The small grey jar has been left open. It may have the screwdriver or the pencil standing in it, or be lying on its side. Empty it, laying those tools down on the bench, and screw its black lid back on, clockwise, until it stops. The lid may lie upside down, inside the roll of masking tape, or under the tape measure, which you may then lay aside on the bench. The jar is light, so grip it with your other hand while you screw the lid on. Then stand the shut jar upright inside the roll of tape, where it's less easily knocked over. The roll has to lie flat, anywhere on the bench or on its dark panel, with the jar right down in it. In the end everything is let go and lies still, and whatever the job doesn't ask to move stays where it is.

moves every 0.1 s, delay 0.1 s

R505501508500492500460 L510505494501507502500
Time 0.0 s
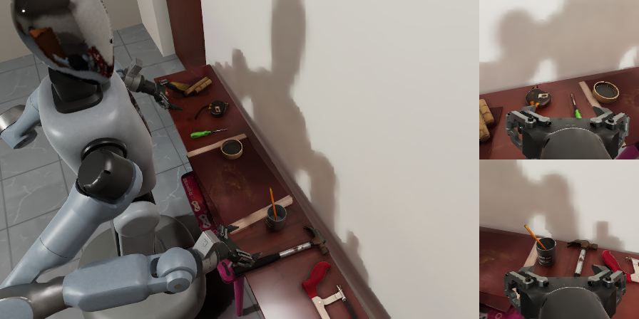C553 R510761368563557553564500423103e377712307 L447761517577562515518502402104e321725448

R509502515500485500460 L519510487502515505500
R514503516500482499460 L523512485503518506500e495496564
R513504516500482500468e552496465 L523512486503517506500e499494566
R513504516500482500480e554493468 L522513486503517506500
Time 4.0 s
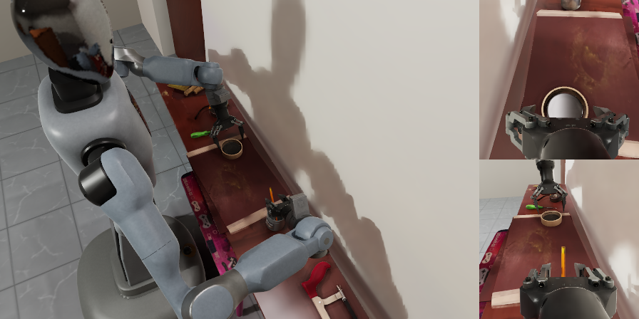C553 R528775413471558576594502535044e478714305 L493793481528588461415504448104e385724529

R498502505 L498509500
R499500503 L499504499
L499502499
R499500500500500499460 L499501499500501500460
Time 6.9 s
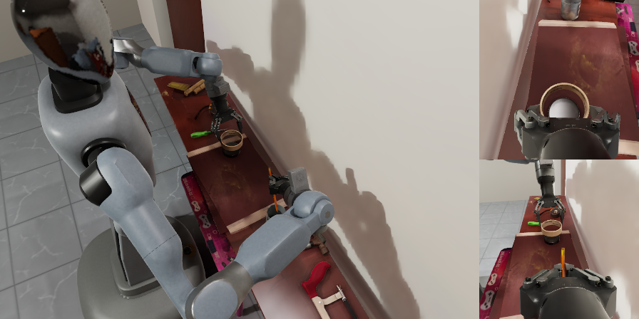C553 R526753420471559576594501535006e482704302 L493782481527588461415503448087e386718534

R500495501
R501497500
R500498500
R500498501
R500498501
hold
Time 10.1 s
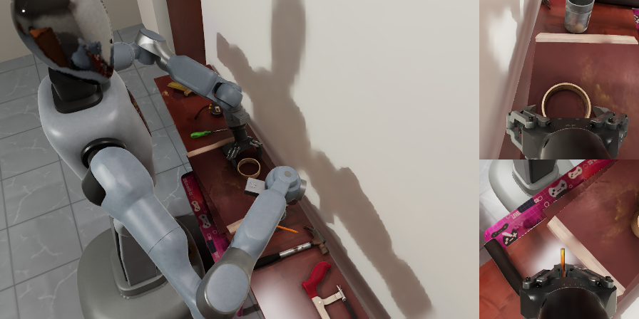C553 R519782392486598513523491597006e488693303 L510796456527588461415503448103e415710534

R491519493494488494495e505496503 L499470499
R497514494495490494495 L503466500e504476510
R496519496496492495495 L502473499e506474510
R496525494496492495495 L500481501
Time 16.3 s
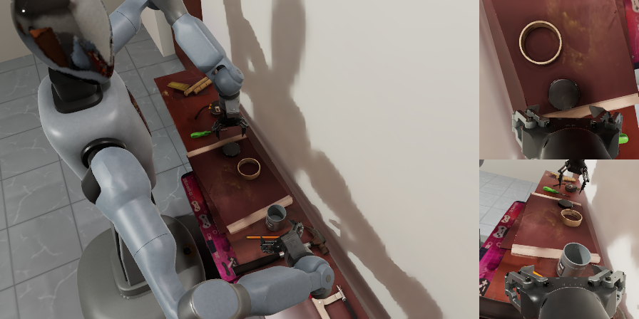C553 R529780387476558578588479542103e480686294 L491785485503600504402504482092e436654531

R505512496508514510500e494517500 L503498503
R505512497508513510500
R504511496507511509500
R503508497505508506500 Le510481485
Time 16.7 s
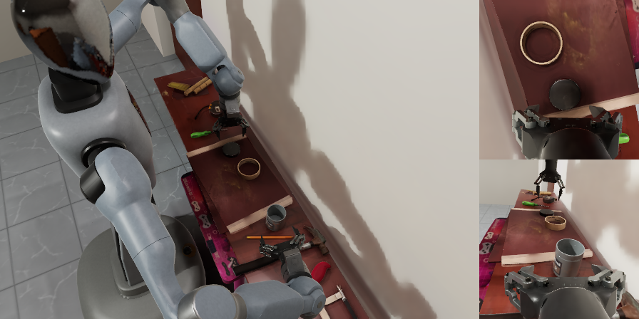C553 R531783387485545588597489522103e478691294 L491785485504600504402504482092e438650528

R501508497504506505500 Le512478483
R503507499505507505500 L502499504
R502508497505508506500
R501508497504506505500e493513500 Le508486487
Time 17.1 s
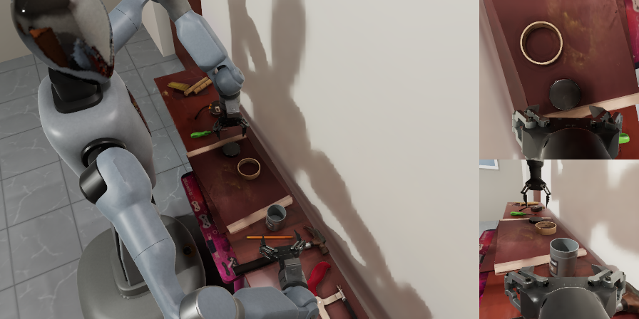C553 R533785387492537593599495511103e477694295 L492785485504600504402505482092e441645525

R500507498503505504500e492513500 Le510483484
R501504499502503502500 L502498502
R500503498
hold
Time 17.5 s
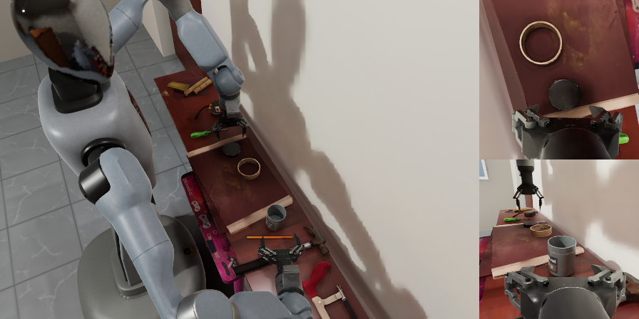C553 R533787386496533594600499505103e476697294 L491785485503600504402504482092e443643522

hold
hold
hold
hold
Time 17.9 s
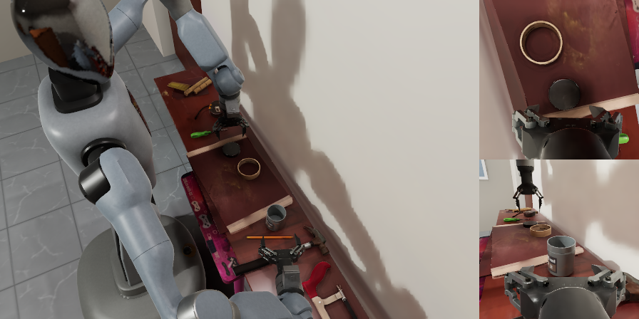C553 R533787386496533594600499505103e476698295 L491785485504600504402504482092e443642522

hold
hold
R499506513 L500511496
R498512526 L500522492
R496512535 L498527491
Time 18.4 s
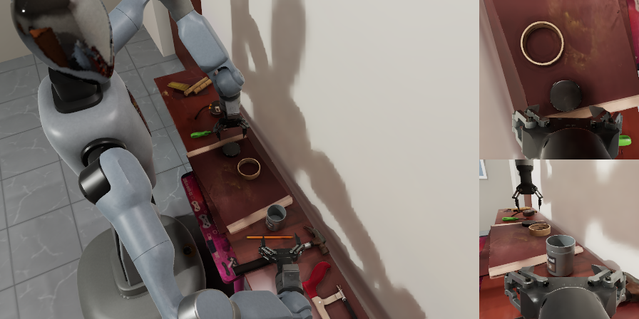C553 R533789389496533594600499504103e476699296 L492788484504600504402505482092e445643521

R497509535 L499525494e516513490
R498506529e499516507 L500520498e514507489
R498504525e497515506 L500516501
R499502515 L500510502
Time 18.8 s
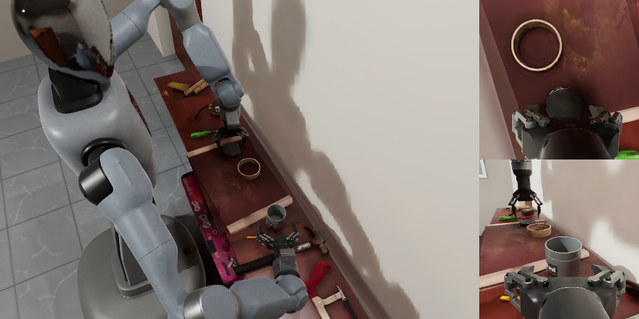C553 R532793402496533594600499505103e477705299 L492796482504600504402504482092e450648518

R499501509 L499507500
R500501503 L500504500
L499502500e504497495
R500500500499500500460 L500501500500500500460e503496495
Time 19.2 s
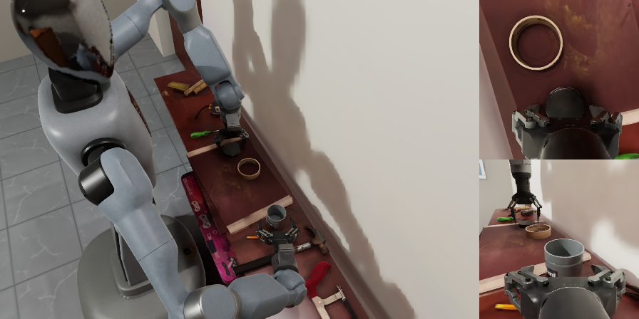C553 R532793405496532595600499505103e477707300 L492799482504600504402504482092e451650517

R500500500499500500460 L501500501500501500460
R500499500500500500460 L500500501500500500460
R500500500500500500460 L500500501500500500460
R500500500500500500460 L500500500500500500460
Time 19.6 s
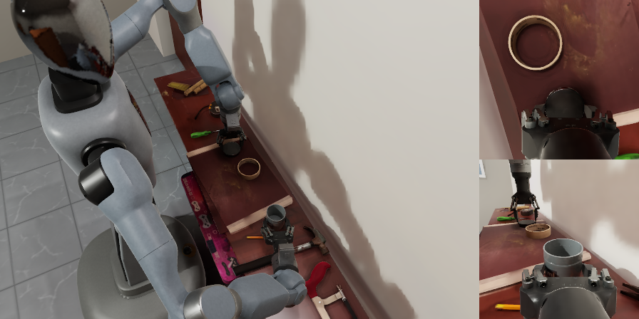C553 R532793405496533594600499505066e477707300 L492799482504600504402504482071e452649516

R500500500500500500460 L500500500500500500460
R500500500500500500460
L500485500
L500470500
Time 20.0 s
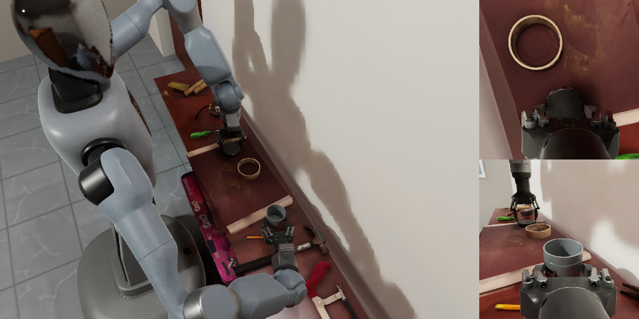C553 R532793405496533594600499505066e477707300 L491798482503600504402504482071e451648516

L501467500
R495487506 L499475499
R489475512e491489488 L498481499
R481474521e489491488 L499489500e499486493
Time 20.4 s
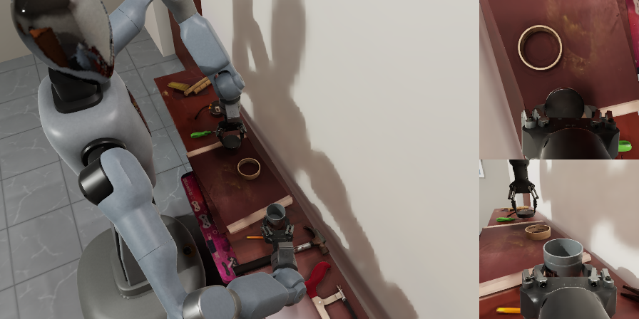C553 R531791406496534594600500504066e476705299 L492787482504600504402504482071e448640516

R475481527 L500496500e503490491
R472485528
R473487527
R472491528
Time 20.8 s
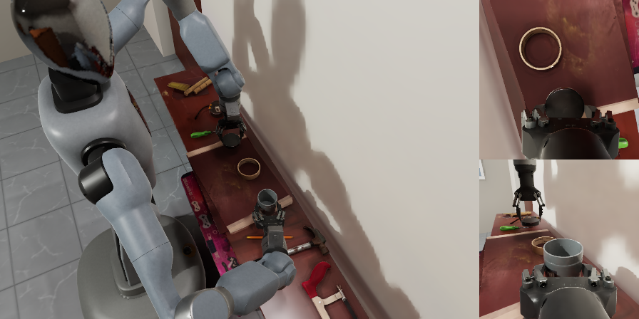C553 R524783415497533594600499504066e474702295 L492785482504600504402504482071e448637514

R471493528
R479494519 Le503496494
R479496520 Le503495493
R477499524
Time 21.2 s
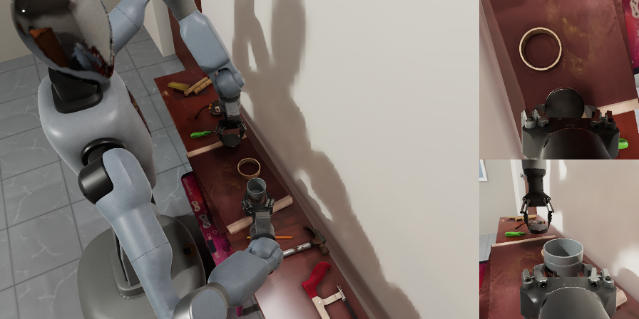C553 R515780425496533594600499504066e473703295 L492785482504600504402504482071e448636513

R470498529e494515503
R479498520e494513502
R480498520
R479500524
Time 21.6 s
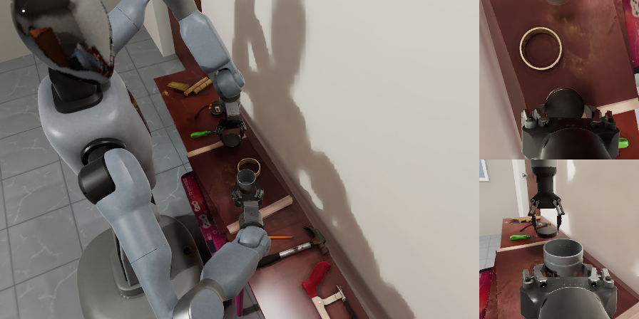C553 R507780434496533594600499505066e472707296 L492785482504600504402504482071e448636513

R471498529
R479498520
R480499519
R478501523
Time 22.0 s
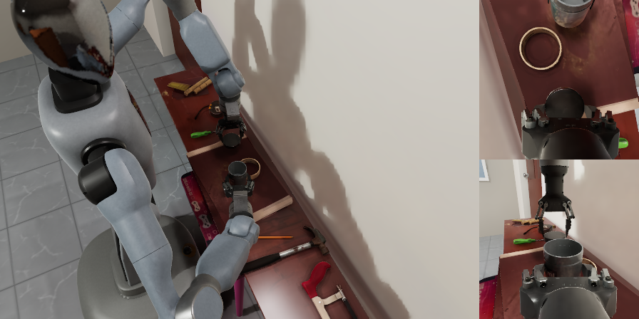C553 R499780443496533594600499504066e471711299 L492785482504600504402504482071e448636513

R471500528
R480499520e493517507
R480502519e491519509
R478506523
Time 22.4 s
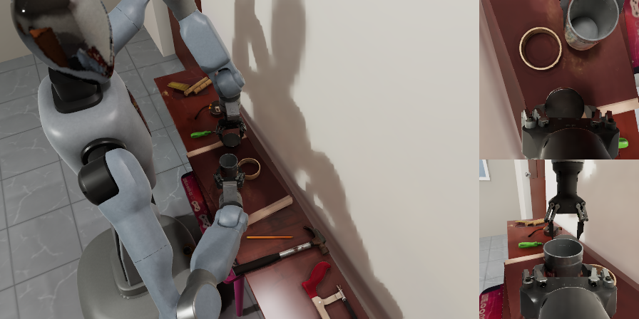C553 R490781452496533594600499505066e470717302 L492785482504600504402504482071e448635513

R473506528
R481504518
R483506516
R483509518
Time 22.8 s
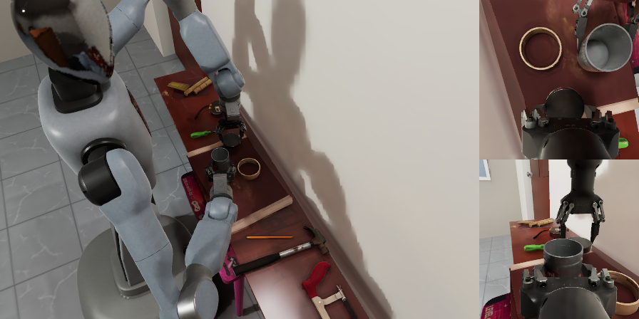C553 R483783461496533594600499505066e469724307 L492785482504600504402504482071e448635513

R481510518
R487509513
R491507508e492511507
R493507506e492510506
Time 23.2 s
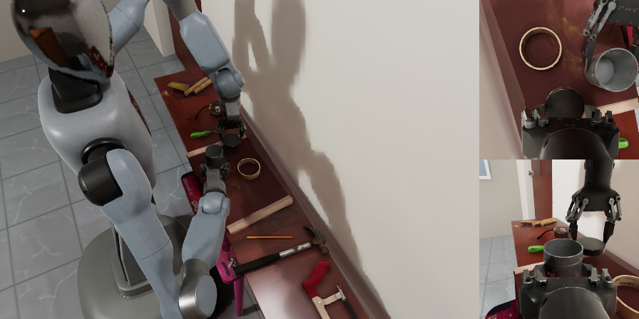C553 R477786467496533594600499505066e467730312 L492785482504600504402504482071e448635513

R494508506
R495507505
R495507504
R496506503
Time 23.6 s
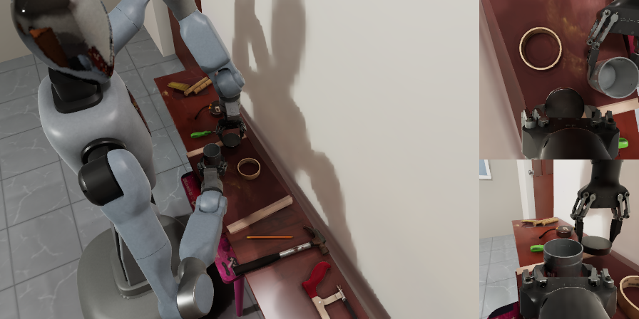C553 R474788470495533594600499505066e465733314 L492785482504600504402504482071e448635513

R496506503
R497505502
R498505500
R500506499
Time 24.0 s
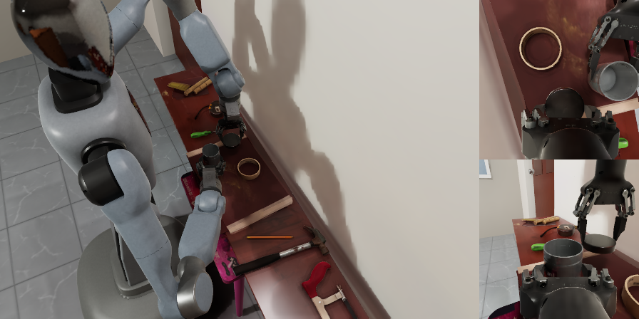C553 R473790471495533594600499505066e465734315 L492785482504600504402504482071e448635513

R500505500
R499503500
R498501500
hold
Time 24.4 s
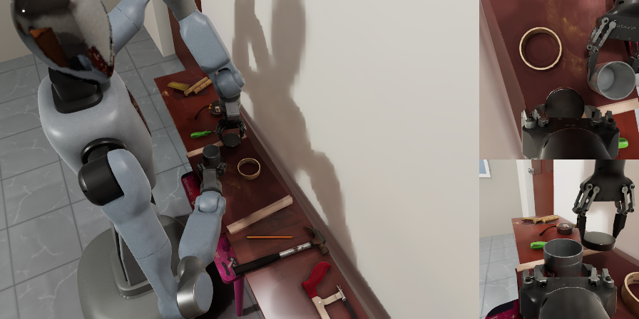C553 R474791471496533594600499505066e465734316 L492785482504600504402504482071e448635513

hold
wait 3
L490481492500503500490
L481462485500507500490
L474458478500509500490
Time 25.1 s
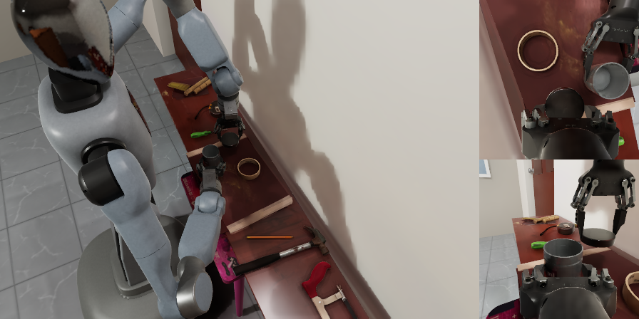C553 R473791470496533594600499505066e465734316 L489780480504600504401504485071e446632512

L469464475500508500490
L468480475500507501490
L473493479499506501490
L478499484500505501490
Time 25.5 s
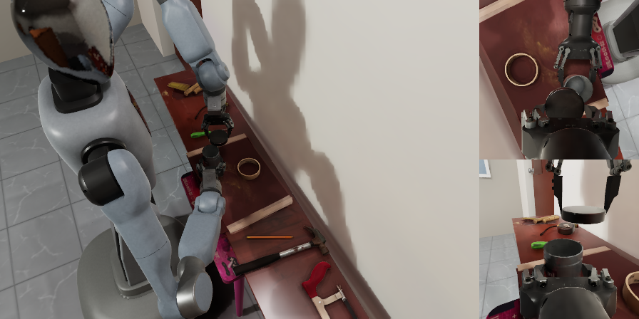C553 R473791470496533594600499505066e465734316 L479768471505600503400505496071e439621510

L489499491
L494505494
L496510497e508501493
L493512496500501501490e509502492
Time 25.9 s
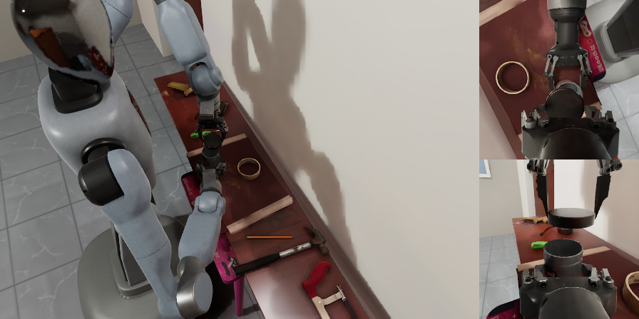C553 R473791470496533594600499505066e465734316 L474769468505600503400505499071e440620509

L494509497
L495507497
L496506498500501500490
L498506499
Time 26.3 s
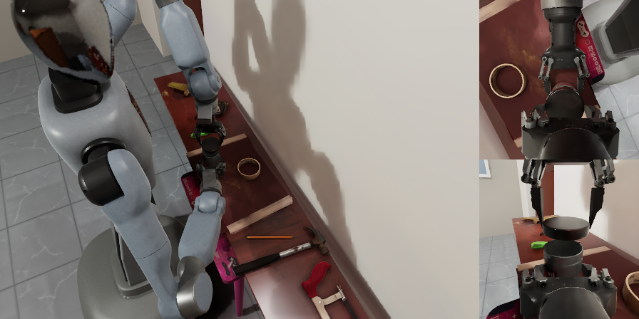C553 R473791470496533594600499505066e465734316 L473773466504600503400504500071e442622508

L498506500
L499507501
L500507501
L500504501
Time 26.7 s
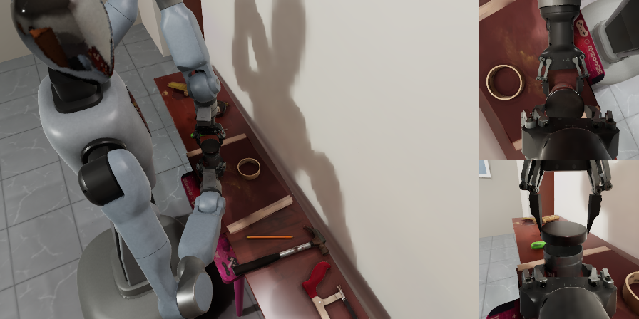C553 R473791470496533594600499505066e465734316 L472775466504600503400504501071e444623508

hold
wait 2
L500503500
L499505500
L499506500
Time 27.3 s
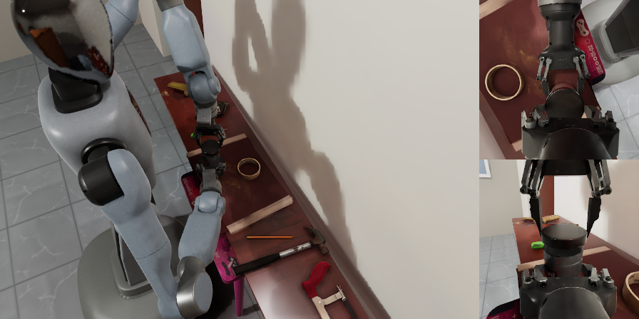C553 R473791470496533594600499505066e465734316 L472776466504600503400504501071e444624508

L500506500
L500506500
L500506500
L500506501
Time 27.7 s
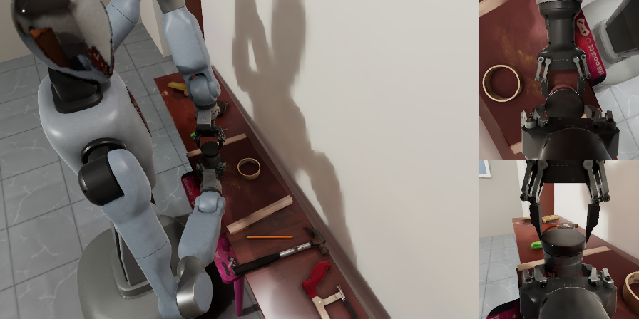C553 R473791470496533594600499505066e465734316 L472778466504600503400504501071e446626508

L500506501
L500506501
L499506500
L500506500
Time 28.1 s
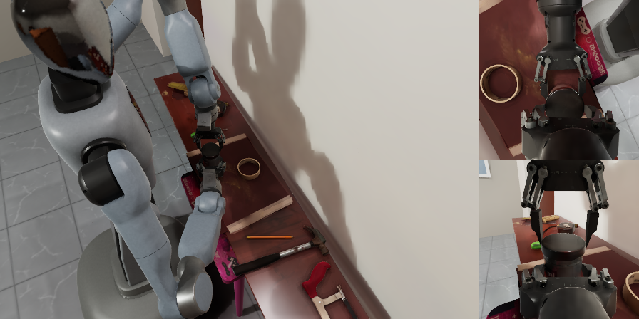C553 R473791470496533594600499505066e465734316 L472780466504600503400504501071e447628508

L500506501
L500500500
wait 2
L500499500
L499498500
L499498500
hold
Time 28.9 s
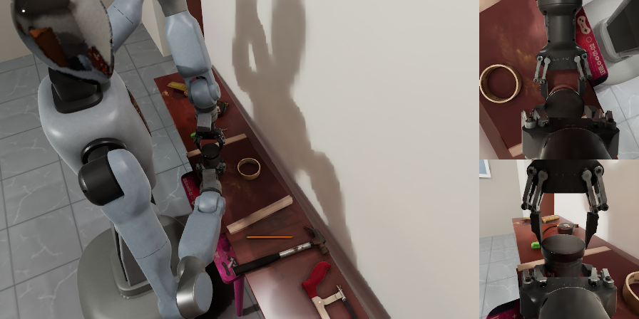C553 R473791470496533594600499505066e465734316 L472781466504600503400504501071e448628508

hold
L500499500500506500490
L500501500500512500490
L499503500500520500490
L499504500500526500490
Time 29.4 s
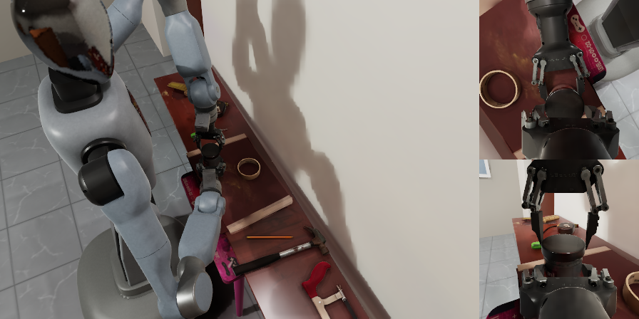C553 R473791470496533594600499505066e465734316 L472781466505600503401505514071e448627506

L500503501500527501490e500506505
L500501501500528501490e497509513
L500500500500527500490
L500501500500527500490
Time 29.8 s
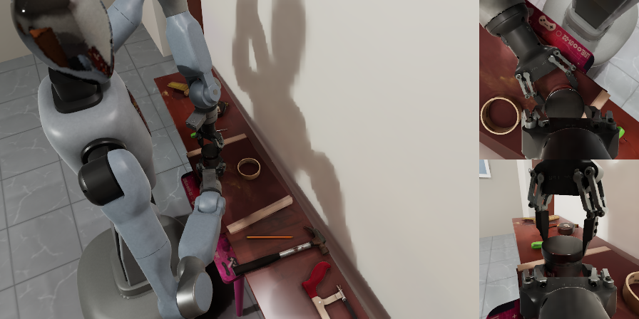C553 R473791471496533594600499505066e465734316 L472781467505600500415504553071e448628507

L500503500500527500490e500506506
L500504500500527500490e498511513
L499505500500527500490
L500504500500527500490
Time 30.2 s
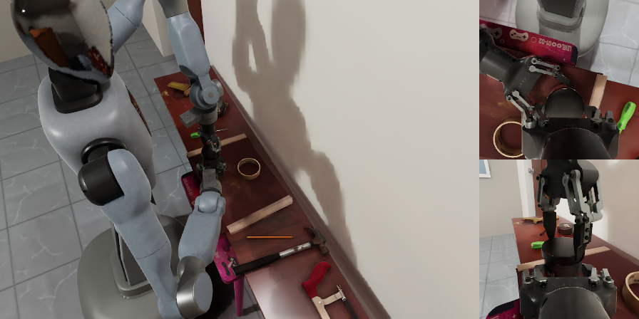C553 R473791471496533594600499505066e465734316 L472782467506600498444504583071e448629508

L500504500500527500490e499509508
L499502500500527501490e496512515
L499502500500527501490
L500502500500527500490
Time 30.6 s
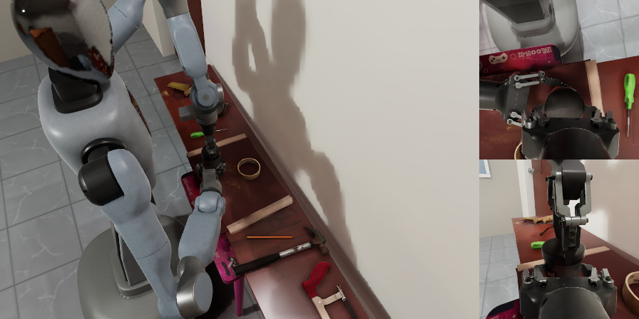C553 R473791471496533594600499505066e465734316 L472783468504600497482504598071e448631510

L500500500500527500490e497506509
L499500500500527500490e495510514
L500501499500527500490
L500503500500527500490
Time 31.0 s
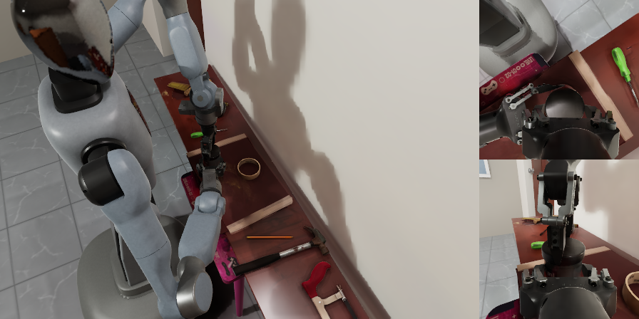C553 R473791471496533594600499505066e465734316 L472783468503600495523504597071e447632512

L500505500500527501490e502506503
L500506500500527501490e503506501
L500504499500527500490
L501508499500544500490e507502493
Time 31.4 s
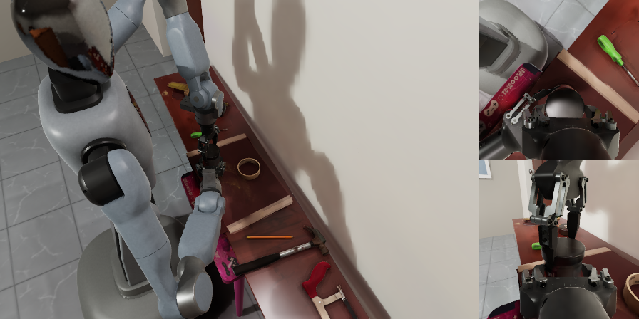C553 R473791471496533594600499505066e465734316 L472783469501600495551504586071e447632512

L499506500500539501490
L499504500500530501490
R502501500 L501508499500549500490e511494482
L498507500501546501490e512494480
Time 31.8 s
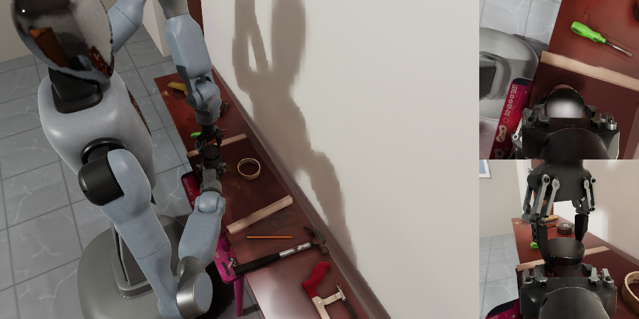C553 R474791470496533594600499504066e465734315 L474783469500600495580503560072e448632511

R497500500 L500500500500500500490
L500500500500500500490
L501500498499505500490
L501500498
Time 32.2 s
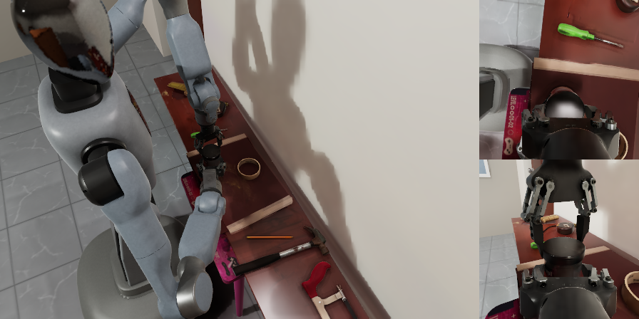C553 R474791470496533594600499505066e465734316 L473784470499600496587503550071e448631510

L501500498
L501500498
R499500500500500500539 L501500498
R499500500500500500539 L501500498
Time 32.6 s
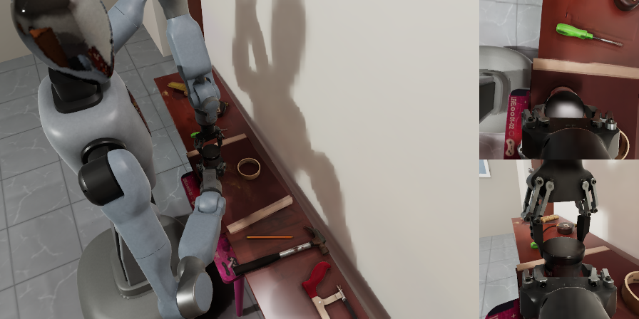C553 R473791470496533594600499505067e465734315 L473784470498600496587503548071e448631509

R500499500500500500534
R504499501500501500516
R504499500
R503500500
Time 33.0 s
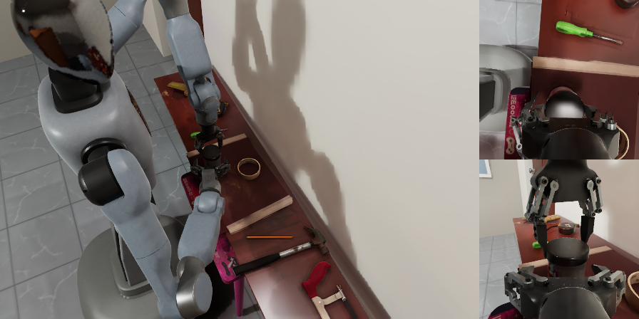C553 R472791470495533594600500505103e465734315 L474784469499600495588503548071e448631509

R502500500
hold
R502496486 L504489500
R502491471 L507479499
R501490464 L512473498500501498490
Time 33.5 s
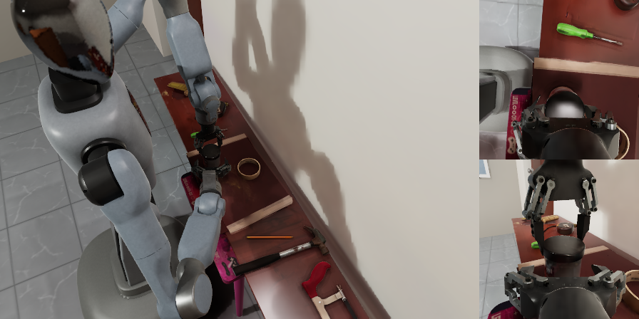C553 R474790467496533594600500504103e465732313 L474781469498600496588504548071e448629509

R498492477 L507481499e494480488
R498490478 L515489497500503500490e502486483
R499485473 L525492495500504500490
R500485469 L534491494500503499490
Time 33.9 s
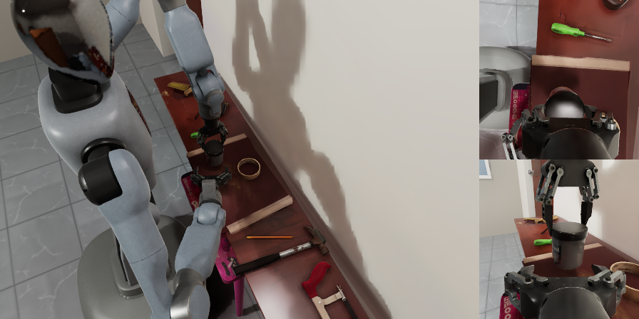C553 R474786455496533594600500504103e464724303 L479775467498600495589504545071e447623504

R499488478e493482483 L535494493500504499490
R498491486e493489489 L538498493500505499490
R498493489 L538500492500504499490
R498495493 L526500495
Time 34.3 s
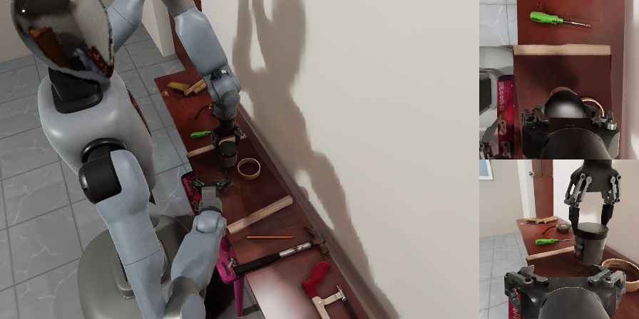C553 R475782447496533594600500504103e462716297 L492773464498600496592504539071e451624499

R498498498 L522499495500502499490e507509499
R498499500 L521500495500503500490e508511500
L523500494499502500490
L519500497500502500490
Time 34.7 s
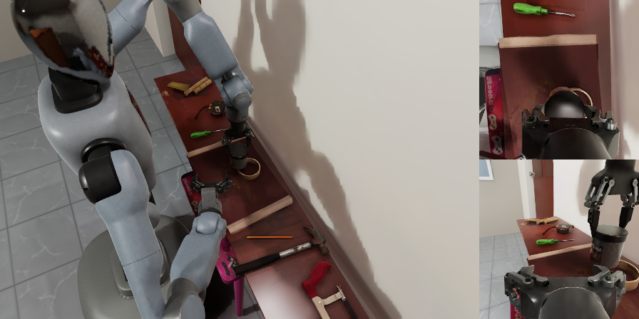C553 R475781446496533594600499504103e462714295 L501773462498600496593504536071e454627497

L515500497
L511500497e503507503
L509500498499501500490e502508506
L507500498
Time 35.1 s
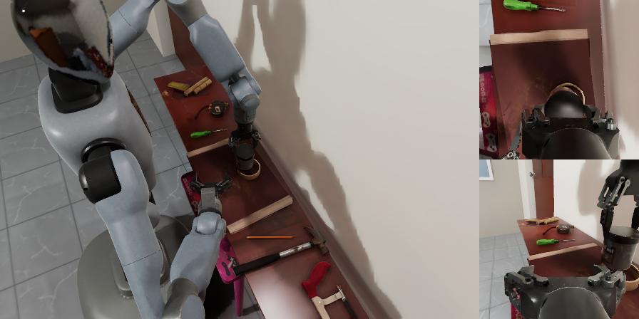C553 R475781445496533594600500504103e462714295 L506773461497600496594504534071e457630495

L508499498
L507500498500501500490
L507500498
L506500498e501506503
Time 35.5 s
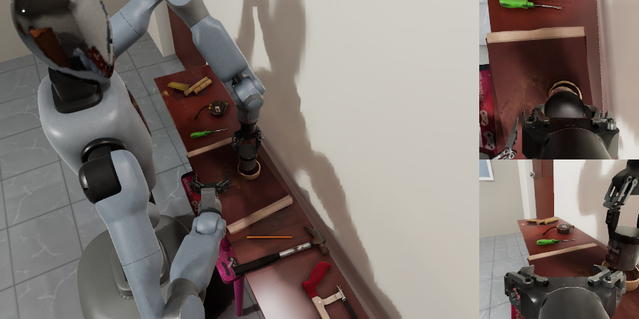C553 R474781445496533594600500504103e462714295 L509773460497600495594504533071e457631496

L504500499500501499490e500506506
hold
hold
hold
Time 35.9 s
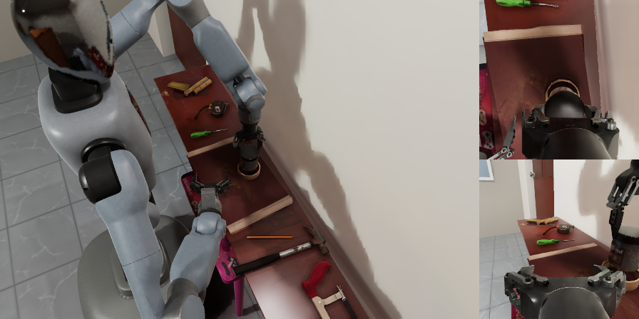C553 R474781445496533594600500504103e462714295 L510773460498600495595504532071e458633496

hold
L500502500
L499505500
L498506499
L499506499
L499506500
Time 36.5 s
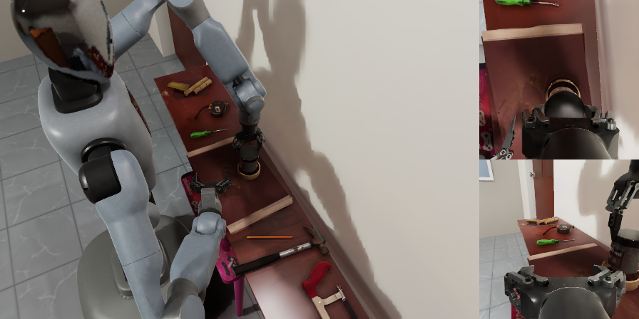C553 R474781445496533594600500504103e462714295 L510774460498600495595503532071e458634497

L500506500
L501506501
L501506500
L501505500
